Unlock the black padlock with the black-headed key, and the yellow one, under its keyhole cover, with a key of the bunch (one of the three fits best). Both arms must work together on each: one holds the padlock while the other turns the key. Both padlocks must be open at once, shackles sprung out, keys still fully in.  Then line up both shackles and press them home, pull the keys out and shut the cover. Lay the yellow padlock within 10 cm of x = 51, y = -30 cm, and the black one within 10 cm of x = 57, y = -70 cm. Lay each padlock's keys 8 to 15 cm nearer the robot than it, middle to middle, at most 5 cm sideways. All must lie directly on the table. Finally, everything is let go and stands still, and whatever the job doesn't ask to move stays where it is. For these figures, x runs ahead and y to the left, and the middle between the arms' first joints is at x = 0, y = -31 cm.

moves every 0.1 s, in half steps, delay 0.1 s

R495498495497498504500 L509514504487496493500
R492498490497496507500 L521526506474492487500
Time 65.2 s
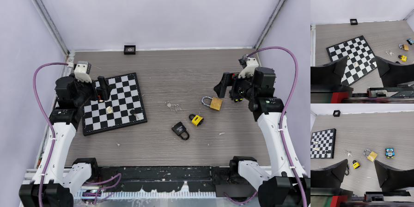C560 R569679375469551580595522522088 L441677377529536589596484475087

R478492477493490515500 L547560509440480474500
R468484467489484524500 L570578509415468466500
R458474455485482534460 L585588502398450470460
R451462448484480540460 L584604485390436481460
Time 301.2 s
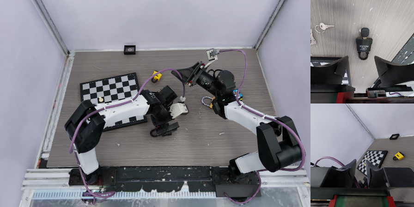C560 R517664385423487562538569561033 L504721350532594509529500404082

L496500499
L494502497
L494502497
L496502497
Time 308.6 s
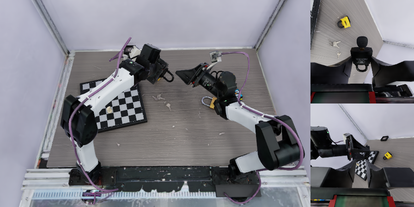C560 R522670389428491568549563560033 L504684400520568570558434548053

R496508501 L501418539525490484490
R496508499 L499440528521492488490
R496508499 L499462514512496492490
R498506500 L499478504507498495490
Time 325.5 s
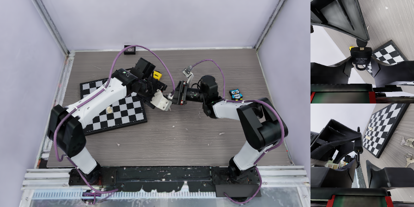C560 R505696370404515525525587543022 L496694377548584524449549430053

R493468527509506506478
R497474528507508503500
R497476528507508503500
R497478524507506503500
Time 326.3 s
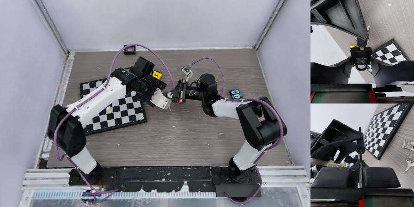C560 R504694371404513524523586545005 L496693379547584526450550430053

R500484510509504498496 L502506490
R500484510513500494496 L500506490
R503486507516498489496 L498506491498500502490
R508488501519498487496 L496508491
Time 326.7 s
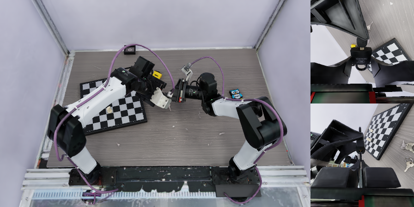C560 R504693373404515525525585546005 L495692380547584528451552430053

R509492494513500494496 L494508489
R512496488506504501496 L492510488495500503490
R511500484495506513496 L490510488495500503490
R512502480486508520496 L488510488495500505490
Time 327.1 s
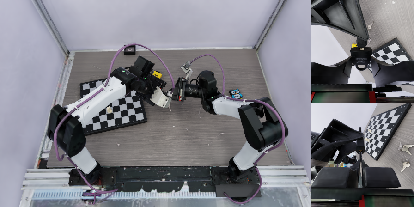C560 R504693373405516526527584548005 L496692381548583529451553431053

R512502480482506521496 L486512489495498505490
R514502480480500519496 L483512491495496505490
R516504481488490508496 L481512492495496507490
R518504479496486499496 L481512492495496507490
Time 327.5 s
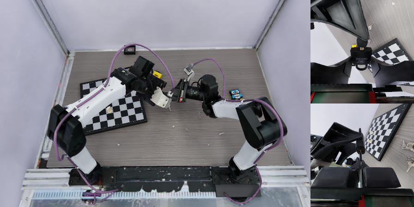C560 R505693373405511529522589541005 L496692381548583529451553431053

R523504476506484491496 L479512492495496507490
R525504474510484488496 L477512494495494507490
R528508469510490490496 L476512496497494507490
R529510465509496496496 L476512496496494509490
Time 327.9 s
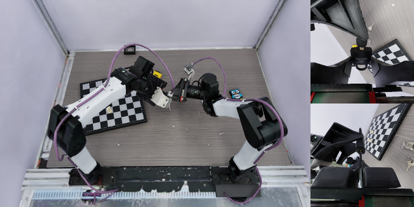C560 R506692372404513527523587543005 L497692380550582528451553431053

R529512463506500501496 L474512497496494509490
R532514459506504503496 L472514497496494511490
R532514461504500503496 L470512498498492510490
R533512466 L471512501498492510490
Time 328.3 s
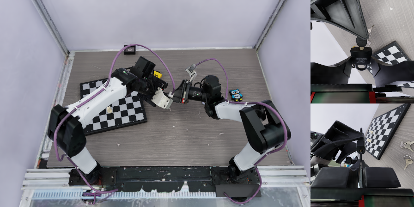C560 R508692371405511529524586545005 L498692379550582526450552431053

R535510468500492498496 L478510500499494508490
R541508467499490496496 L482510497499496506490
R539508467499490496496 L484508499499496506490
R537510464500490498496 L487510493497498506490
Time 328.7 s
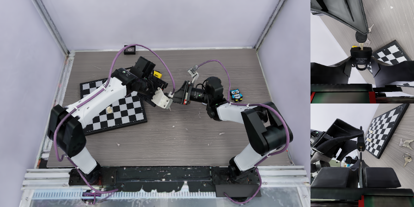C560 R510692370405511529524586544006 L498692379550582528450553431053

R535514464502492498496 L490514490495500505490
R536514460502492498496 L496514487493502503490
R536512460504494499496 L501512484494504501490
R529518457500490498496 L519502487497508493490
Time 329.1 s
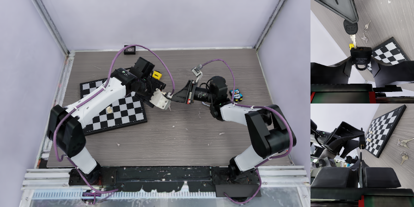C560 R514689371406509532524585547005 L493695377543587525449546428053

R522536447495488495496 L533488500502508488490
R516546448489486494496 L537480507507508485490
R514548448489486494496 L539478509507508485490
R512546449489484494496 L539478511509508483490
